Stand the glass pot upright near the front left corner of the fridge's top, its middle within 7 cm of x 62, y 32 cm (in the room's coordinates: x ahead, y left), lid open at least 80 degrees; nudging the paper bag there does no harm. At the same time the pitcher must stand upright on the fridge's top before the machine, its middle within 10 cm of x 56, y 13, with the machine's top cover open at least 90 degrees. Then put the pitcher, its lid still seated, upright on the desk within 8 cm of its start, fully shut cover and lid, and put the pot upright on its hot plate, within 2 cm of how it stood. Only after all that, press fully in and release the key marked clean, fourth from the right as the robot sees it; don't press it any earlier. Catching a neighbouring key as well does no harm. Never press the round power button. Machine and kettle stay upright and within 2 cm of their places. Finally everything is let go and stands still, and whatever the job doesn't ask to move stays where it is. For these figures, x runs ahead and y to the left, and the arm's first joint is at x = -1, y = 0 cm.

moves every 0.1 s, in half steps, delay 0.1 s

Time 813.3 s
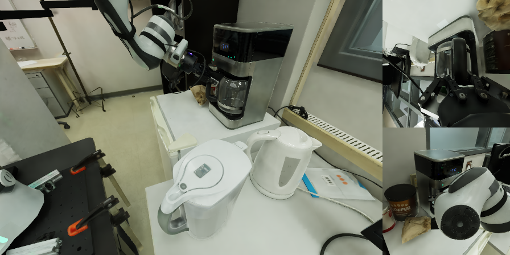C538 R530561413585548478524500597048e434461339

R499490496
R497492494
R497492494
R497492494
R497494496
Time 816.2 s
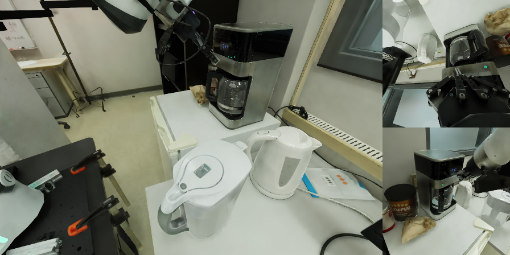C538 R523535392568573500498502600000e415435310

R490498499503496506500
R490498499503496506500
R492498497
R496498499
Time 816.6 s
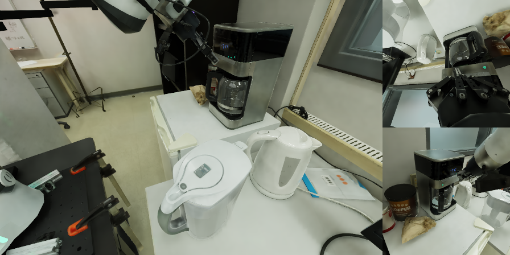C538 R523535392567574502496501600000e414435310

hold
hold
hold
hold
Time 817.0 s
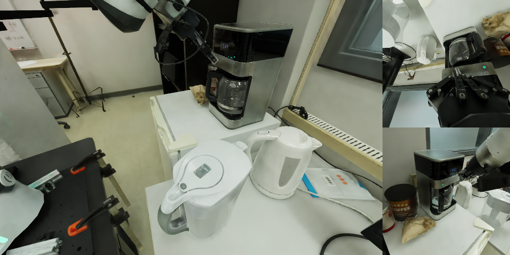C538 R522535391567574503496500600000e414435310

hold
R513502508
R524502513
R532502516
R533502518
R535504519
R535506521
R537508521
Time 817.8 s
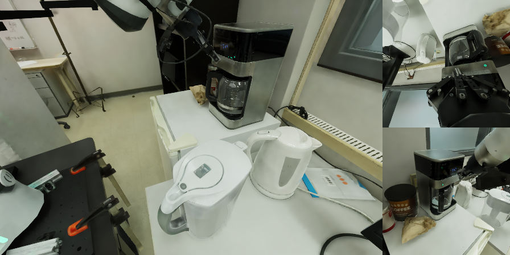C538 R525534392567574503495500600000e415435310

R537508521
R537508521
R537508521
R531506518
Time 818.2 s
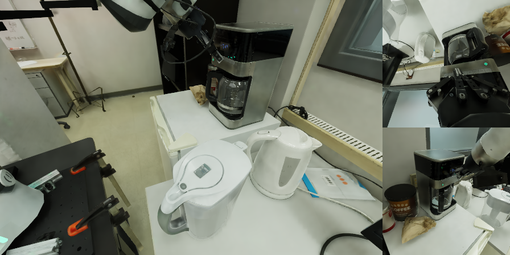C538 R527534393567574503495500600000e417436311

R526506515
R522506511
R519506509
R517506510
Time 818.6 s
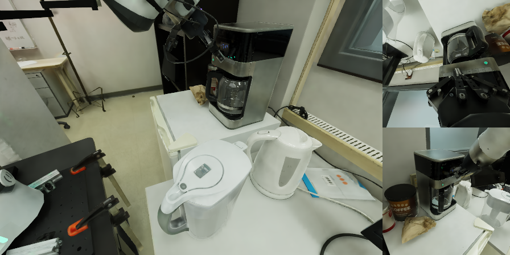C538 R529534394567574504495499600000e419437311

R515506508
R511506505
R509504505
R509502505
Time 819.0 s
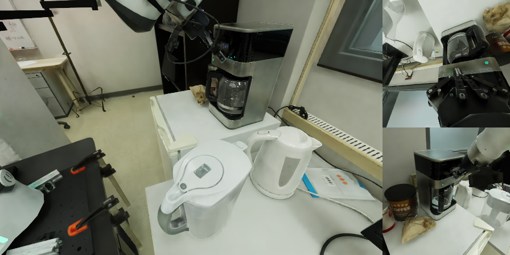C538 R529535395566575503495500600000e420437312

R509502505
R509500505
R509500505
R509500505
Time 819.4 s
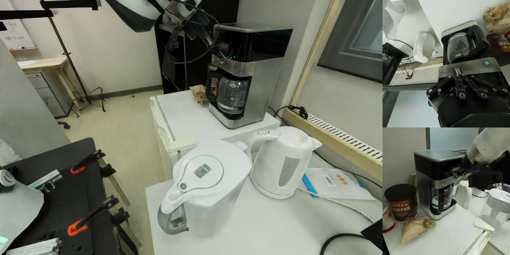C538 R529535395566575502496501600000e420438312

R509500505
R509500505
R509500505
R509500505
R481500493502500500514
R453500482502500500505
R427500472
R428496474502500498494
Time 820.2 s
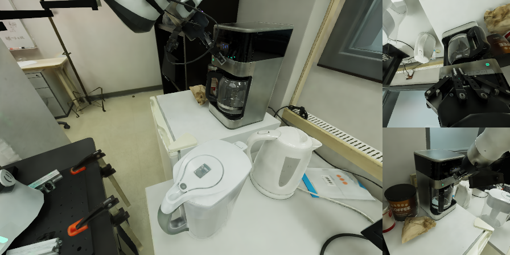C538 R528536394566575502496502600008e419437312

R414492465504500497518
R407488458504500497517
R400488451504500497536
R396488448504500497526
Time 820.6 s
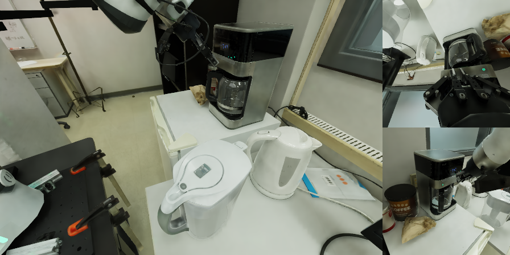C538 R520537392566575502495502600025e414435310

R398490448504500497540
R404490451504502497531
R413492456506502497522
R430492463506502499513
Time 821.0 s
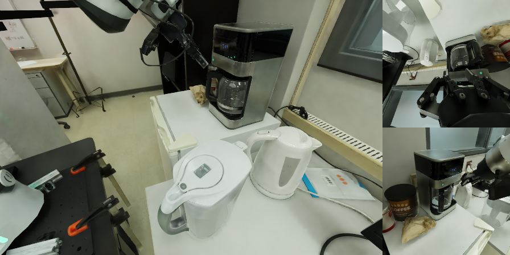C538 R512536389566575501495503600058e407432307

R439494466506502499525
R445496467506502499522
R448498471504502499518
R448498473504500499509
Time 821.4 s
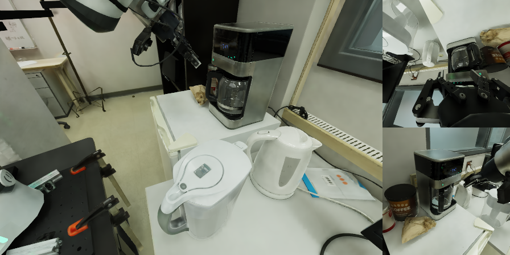C538 R507535386566575501495502600087e401431306

R448498473
R448496473
R450496473
R454496476
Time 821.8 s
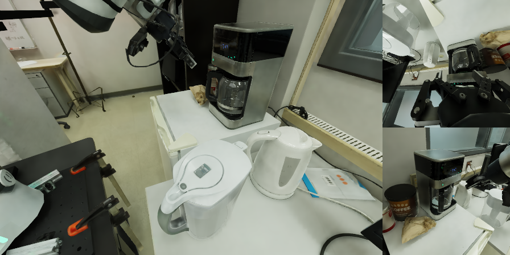C538 R504536385566575501495503600088e399431305

R460496477
R465498481
R469498482
R469500482
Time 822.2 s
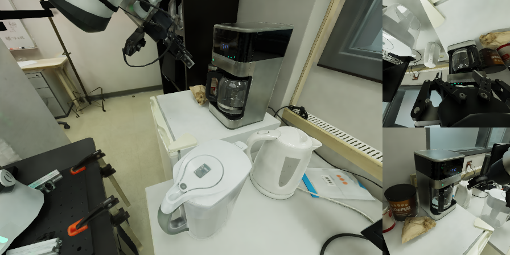C538 R503535384566575501495503600088e397430304

R469500482
R473500482
R479498483
R488498488
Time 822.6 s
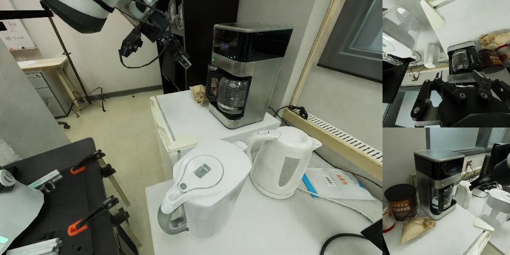C538 R500535383566575503495501600088e395430303

R495500495
hold
R505502503
R505504505
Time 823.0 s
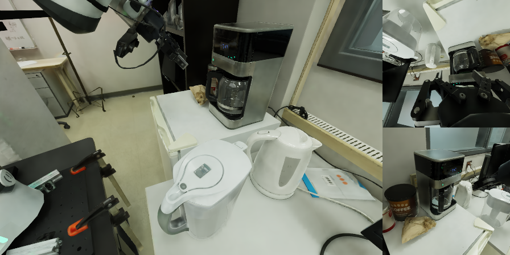C538 R498535382567574503495501600088e392430302

R505504505
R505504505
R505502505
R505502505
R505502505
R505502505
R505502505
R505500503
R503500504
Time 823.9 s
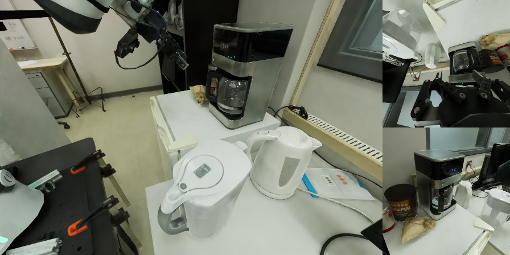C538 R499535382567575503495500600088e393430302

hold
hold
hold
hold
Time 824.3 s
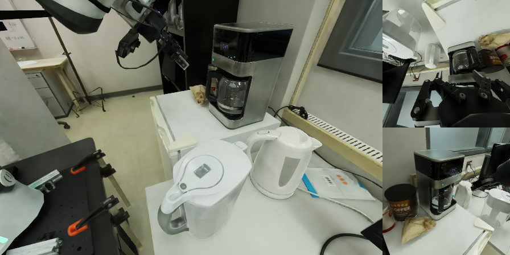C538 R499535383566575503495500600088e393430302

hold
hold
hold
hold
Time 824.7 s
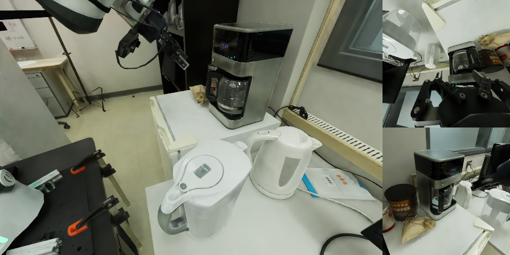C538 R499535383566575503495500600088e393430302

hold
hold
hold
hold
